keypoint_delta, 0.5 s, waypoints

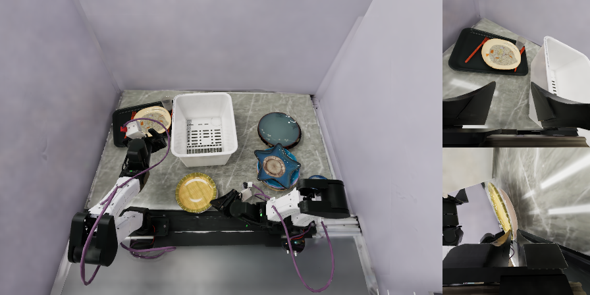R -2 916 266, -64 51 57, 43 86 -28, 13. L -282 799 513, -12 25 96, 92 -33 20, 86. Camera 959, 2 86 51, 100 -3 0

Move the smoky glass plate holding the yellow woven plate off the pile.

R499495500494493501503511495 L500500500500499500500499500
